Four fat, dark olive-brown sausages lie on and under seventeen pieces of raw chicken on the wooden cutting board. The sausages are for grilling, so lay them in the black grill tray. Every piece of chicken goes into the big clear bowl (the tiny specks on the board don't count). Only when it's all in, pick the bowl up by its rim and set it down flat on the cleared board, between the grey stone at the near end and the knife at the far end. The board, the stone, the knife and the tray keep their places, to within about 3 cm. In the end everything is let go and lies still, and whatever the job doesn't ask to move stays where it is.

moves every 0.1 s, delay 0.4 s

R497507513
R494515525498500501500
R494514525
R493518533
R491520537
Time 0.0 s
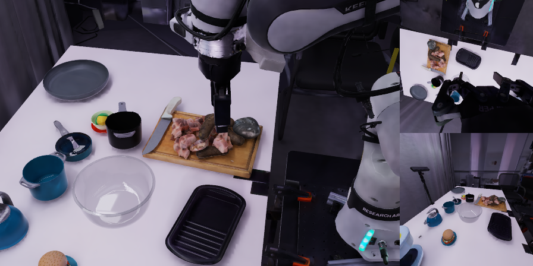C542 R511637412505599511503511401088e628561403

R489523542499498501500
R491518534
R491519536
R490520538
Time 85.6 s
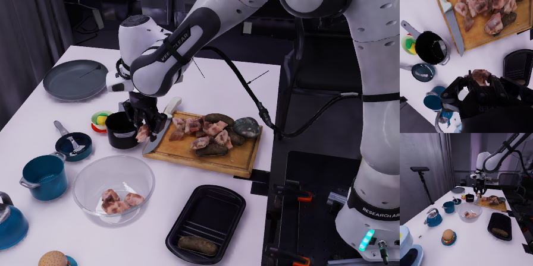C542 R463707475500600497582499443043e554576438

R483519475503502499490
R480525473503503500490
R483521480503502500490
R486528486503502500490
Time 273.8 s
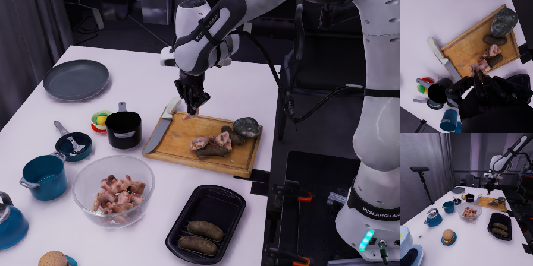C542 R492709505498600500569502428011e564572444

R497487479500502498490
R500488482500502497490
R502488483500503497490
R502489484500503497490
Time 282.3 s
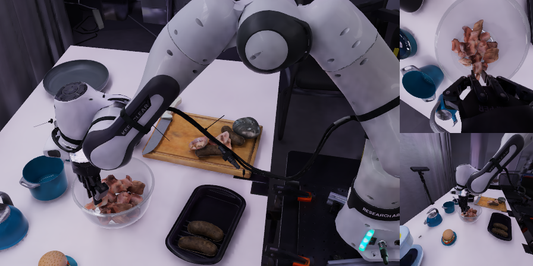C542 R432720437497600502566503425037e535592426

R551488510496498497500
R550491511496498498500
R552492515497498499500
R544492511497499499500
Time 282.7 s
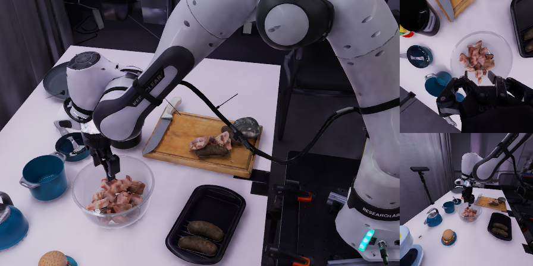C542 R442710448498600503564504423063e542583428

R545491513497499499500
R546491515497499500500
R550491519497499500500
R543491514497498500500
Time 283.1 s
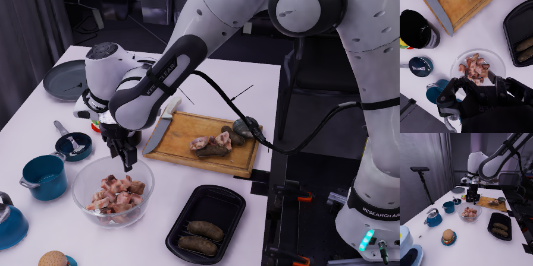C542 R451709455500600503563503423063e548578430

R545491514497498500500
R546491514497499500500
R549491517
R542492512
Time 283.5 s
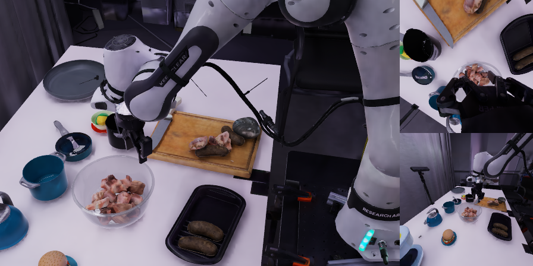C542 R461709462500600503562502422063e552575432

R543492513
R544492514
R548492517498499500500
R541492512
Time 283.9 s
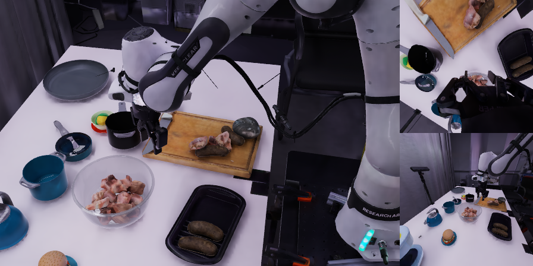C542 R470708470500600502562502421063e557572433

R542492513
R543492513497499501500
R547492516497499501500
R540493511
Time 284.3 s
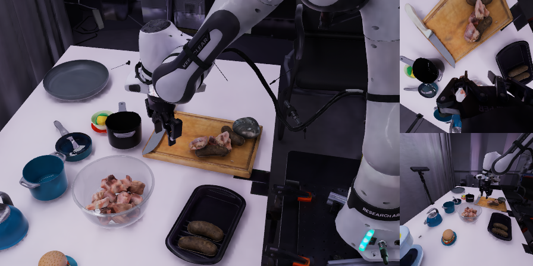C542 R479707478501600502561501421063e561569434

R541492512
R542493512
R544493514498499501500
R539493510
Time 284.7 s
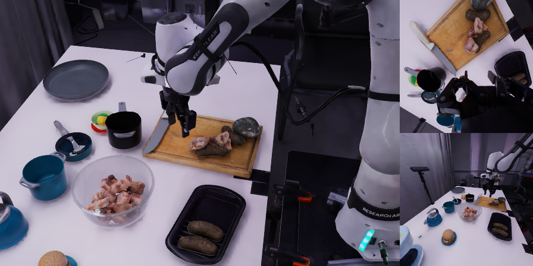C542 R489706485501600502560501420063e565568434

R535493507
R531494503
R528494502498499501500
R526495500498499501500
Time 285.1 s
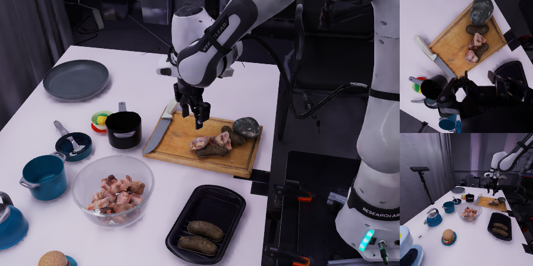C542 R498705493501600502559501419063e569566435

R523495499497499501500
R520495496497498502500
R519495495497498502500
R518495494498498501500
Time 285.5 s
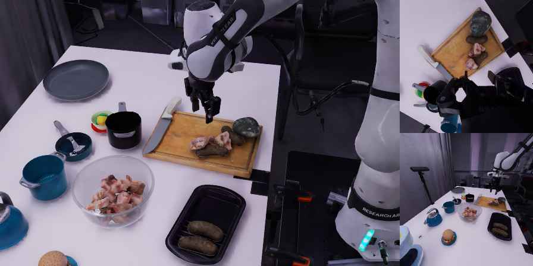C542 R504705497501600502559501419063e571565436

R518496494
R517496494
R516496493498498501500
R514496492498498501500
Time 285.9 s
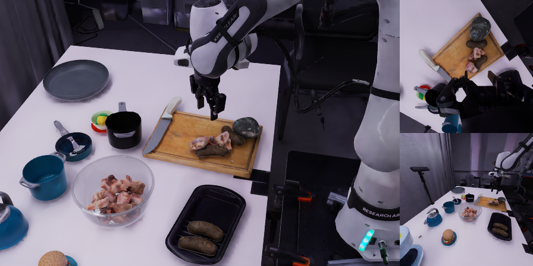C542 R507704500501600502558501419063e572565436

R512496491498498501500
R511496489498498501500
R510496489498498501500
R510496489498498501500
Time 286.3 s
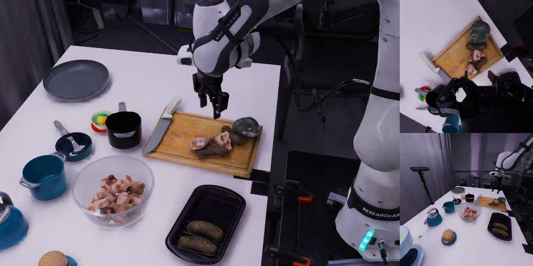C542 R509704501501600502558501419063e573565436

R509496490
R506496493
R503497495
R500499497
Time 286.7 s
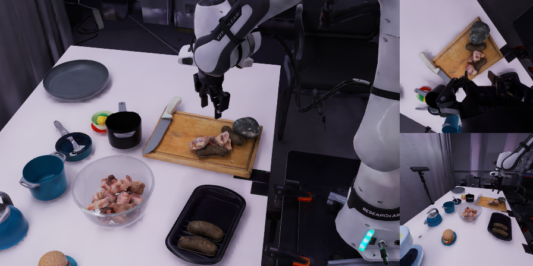C542 R510704500501600501559501419063e574564436

R498501499
R498502500
R498502501
R498502502
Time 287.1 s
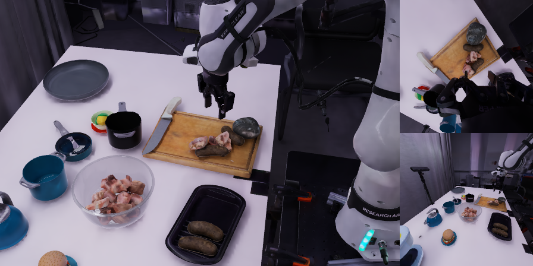C542 R512703499500600501559500420063e576563434

R499502502
R498502502
R498502502
R498502501
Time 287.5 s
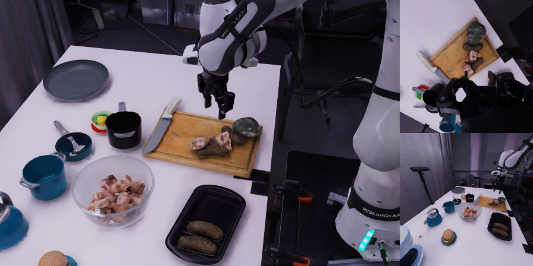C542 R512703498500600500560500420063e576563434

R498502501
R498502502
R498502502
R498501502
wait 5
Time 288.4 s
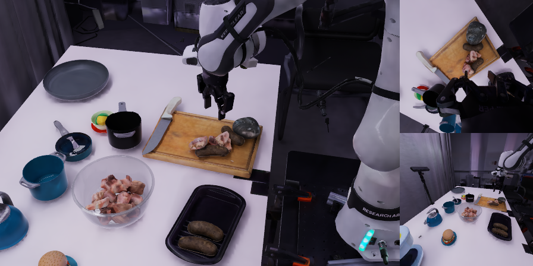C542 R511703499500600500560500420063e575563434

R509510505500502500500
R516521510500504500500
R522533514500505500500
R526541514500506500500
R522546511500506500500
R517548507500506500500
R510549503500504500500
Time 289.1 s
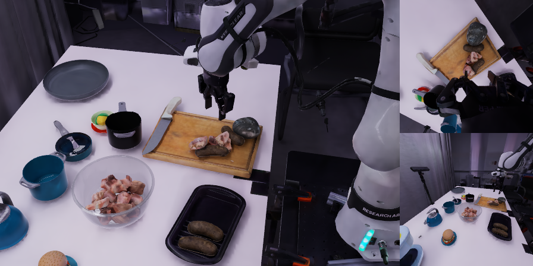C542 R513707501500600500557500418063e574565437

R505549501
R502543501
R500536502
R499525504
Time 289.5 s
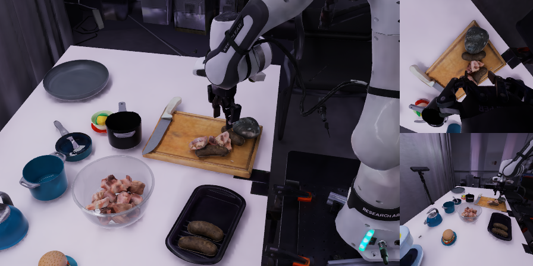C542 R519721504500600500552500414063e569570444

R499516504
R499508503
R499503503
R500500502
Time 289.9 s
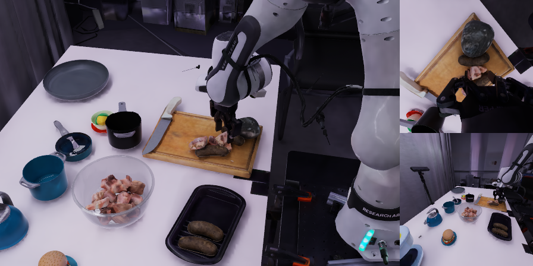C542 R520732503500600500551500414063e565576450

hold
R500499501500501500460
R501499501500501500460
R501499501500500500460
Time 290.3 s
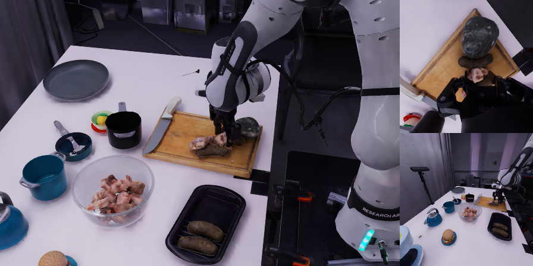C542 R519735504500600500551500414063e563578452

R501500501501500500460
R502501501500500500460
R502503499500500500461
R502504499500500499464
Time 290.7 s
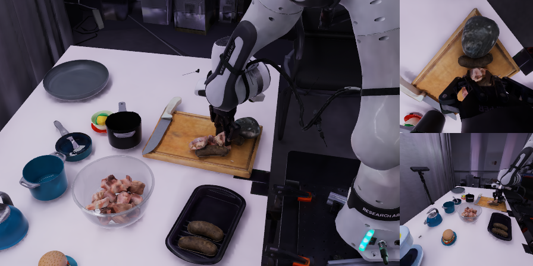C542 R519734504500600500551500414043e563578452

R502504498500500499465
R502504498500500499465
R502504498500500499465
R502504498
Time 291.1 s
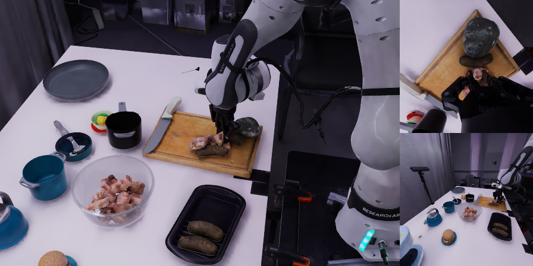C542 R519733505499600500550501414036e564577451

R502504498
R502504498
R502504498
R502497498
R503489498
R503474498
R503459497
R496442490500500499468
R490430482499500499473
R483437471499500498480
R477448463499500498488
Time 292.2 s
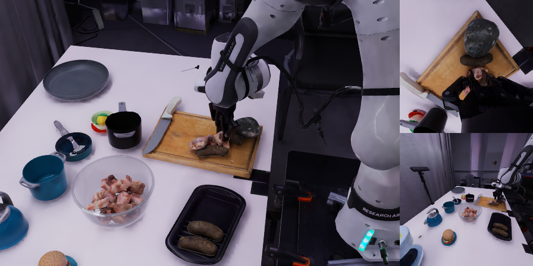C542 R518730505499600501550501414028e565575449

R500500500500500500500
R500500500
R509507506
R504503503
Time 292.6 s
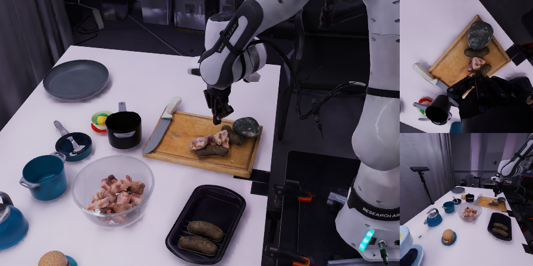C542 R511713503498600501551502414001e569569443

hold
hold
hold
hold
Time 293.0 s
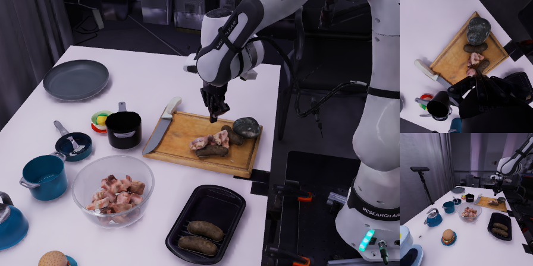C542 R511714502498600500550501413001e570568441

hold
R503487498500499499540
R505474495500499499540
R511472490500499498540
R516473485500499498540
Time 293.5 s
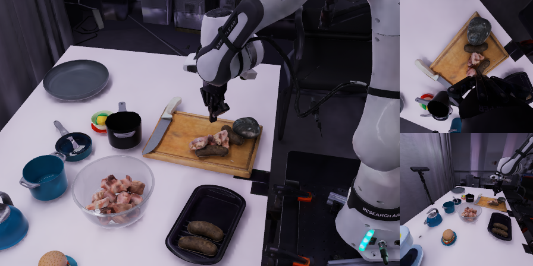C542 R511713503498600501550502413001e570568441

R519478482500499498540
R521484480499499497538
R521488481499500497529
R519489484499500497519
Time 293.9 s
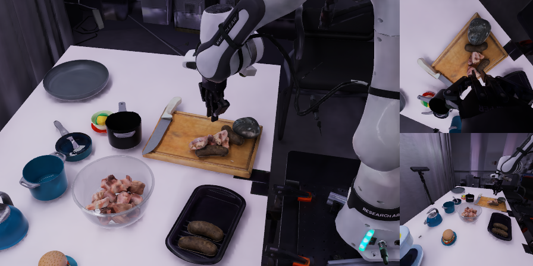C542 R510709502497600501551502414032e572566439

R518490485500500498509
R517490486
R517490486
R515491488
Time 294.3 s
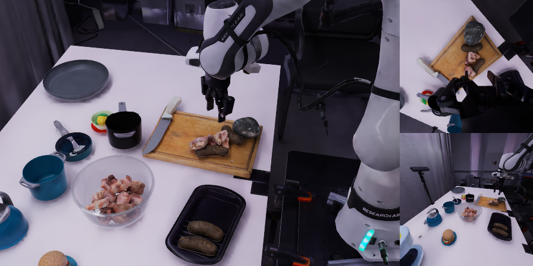C542 R513706499498600500551501414070e575564435

R513492490
R511493492
R510494493
R510495494
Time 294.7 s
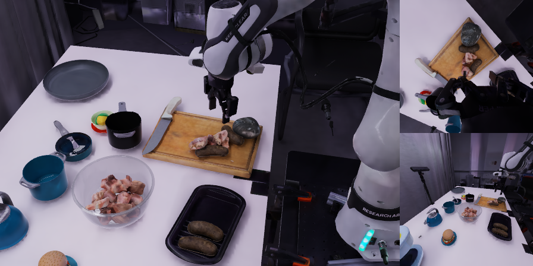C542 R515705497498600500551501414070e577563433

R508495495
R506496496
R503497497
hold
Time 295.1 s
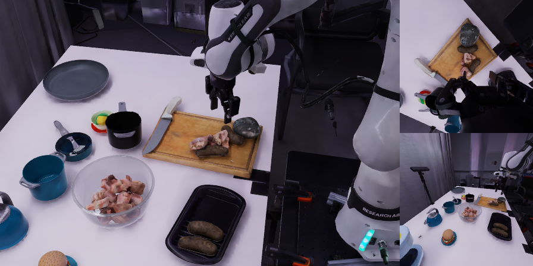C542 R516704496499600500551501414070e578562432

hold
hold
R499502501
R499502501
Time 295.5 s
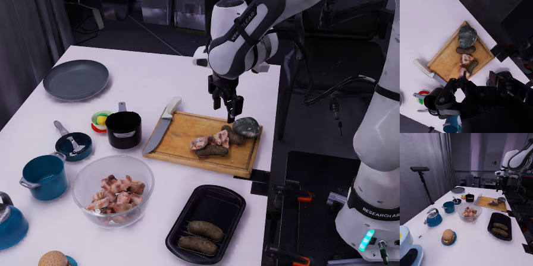C542 R518703495499600501551501414070e579561430

R499502501
R499502501
R499502501
R499502501
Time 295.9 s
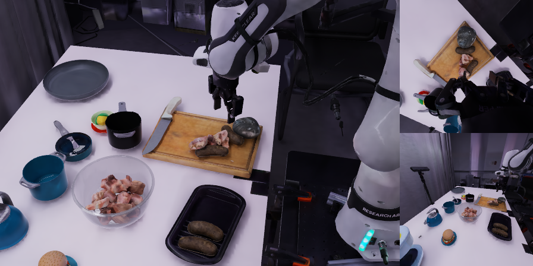C542 R518703494500600500551501414070e580561430

R499502501
R499502501
R499502502
R499501502
R498501502
R498500502
R498500502
R498499502
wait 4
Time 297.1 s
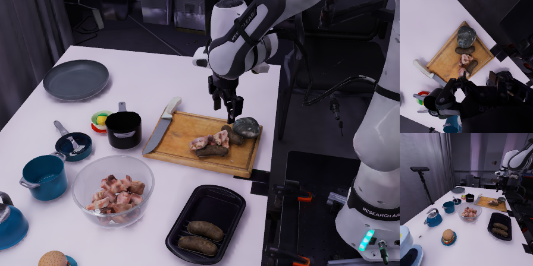C542 R518703495500600500551500414070e579561430

hold
R502512510500500500510
R504523519500499500510
R504535526500499500508
R504544529
R502540525
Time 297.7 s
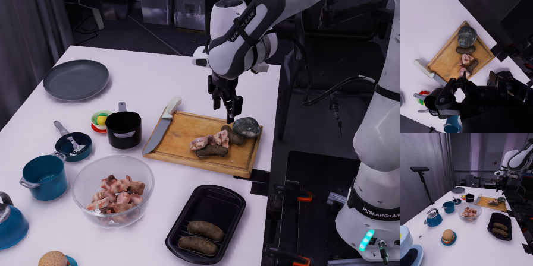C542 R518703495500600500551501414072e578562432

R500543519
R498545513
R497539509
R498542507
